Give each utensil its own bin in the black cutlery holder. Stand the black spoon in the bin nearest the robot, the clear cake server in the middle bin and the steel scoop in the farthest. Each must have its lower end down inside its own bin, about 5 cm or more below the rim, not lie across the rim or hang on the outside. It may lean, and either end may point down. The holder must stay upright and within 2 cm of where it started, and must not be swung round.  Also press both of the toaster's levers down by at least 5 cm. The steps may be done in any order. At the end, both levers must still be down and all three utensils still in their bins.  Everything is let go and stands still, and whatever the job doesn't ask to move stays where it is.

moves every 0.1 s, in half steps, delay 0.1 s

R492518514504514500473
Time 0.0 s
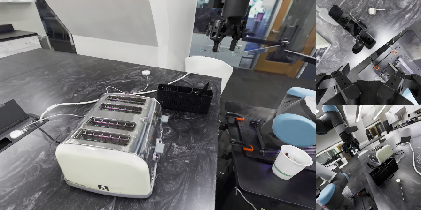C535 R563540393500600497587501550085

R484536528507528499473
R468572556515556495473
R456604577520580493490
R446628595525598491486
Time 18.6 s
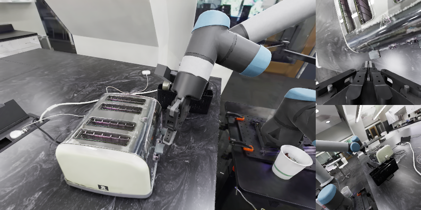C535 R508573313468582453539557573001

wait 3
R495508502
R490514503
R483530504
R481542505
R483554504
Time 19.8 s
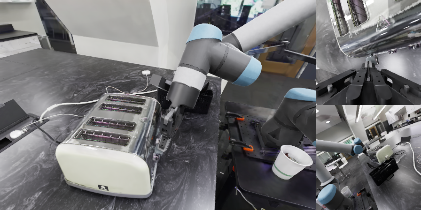C535 R505581313467582453538557573001

R506572502
R506562502
R506554502
R505538504
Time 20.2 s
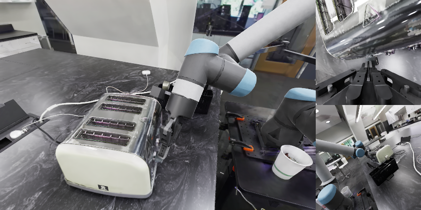C535 R505589313467582453538557573001

R503526503
R503518503
R503512503
R503510503
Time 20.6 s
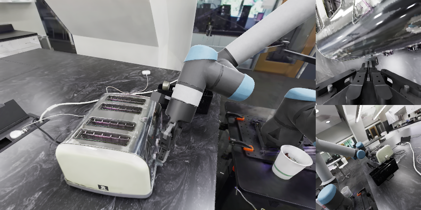C535 R505591313467582453538557573001

R503508503
R503506503
R502504501
hold
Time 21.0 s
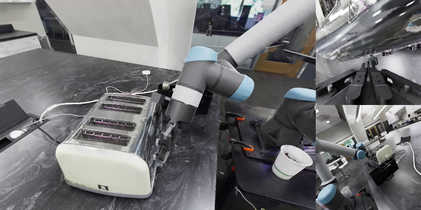C535 R505592313467582453538557572001

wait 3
R509482499
R515466500
R537442532507504492540
R553422565512508486540
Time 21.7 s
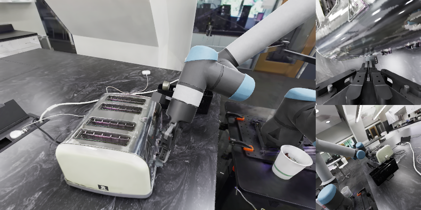C535 R507590314468582453539557573001

R570412604522514479540
R579406634528518475540
R587402652531520472540
R591402663534522471540
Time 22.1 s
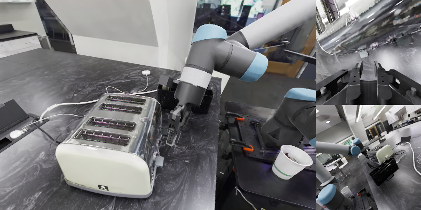C535 R515581326473589463548546575040

R593400668534522471540
R595400670534522471540
R594402672534522471534
R594404672534522471521
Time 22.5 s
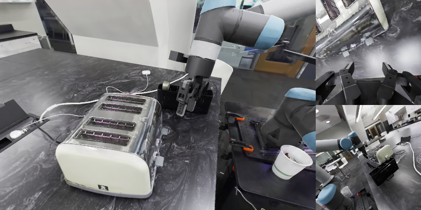C535 R526570347482596478560528575077

R595422675531520472507
R597438676528518473500
R598466678524516478500
R599488681521514480500
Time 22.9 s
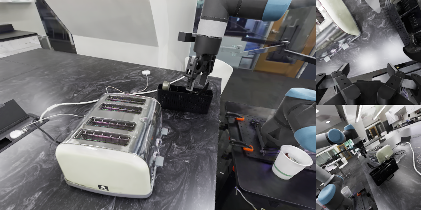C535 R537561368493599491569511572085

R588504659517512485500
R578512638513510488500
R556512596510506491500
R536508560507504494500
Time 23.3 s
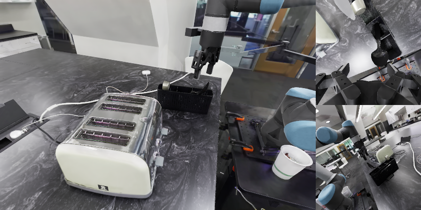C535 R547562387499600498573502569085

R519504532
R511500515
R506498507
R504498502
